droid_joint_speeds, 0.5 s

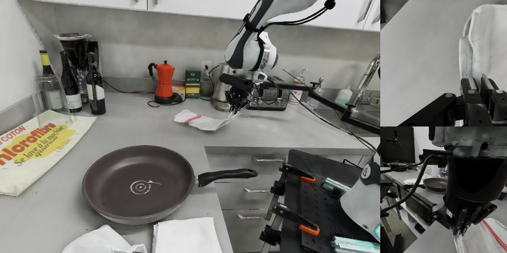R joints -23 26 -16 -125 22 155 46, 448 -368 114, 10 -2 -99, 97 -23 10, 9. Camera 279 519 470, 35 -82 -45, -90 -43 8

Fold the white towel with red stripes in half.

[-0.05, -0.27, -0.01, -0.18, 0.02, 0.00, -0.11, 1.00]
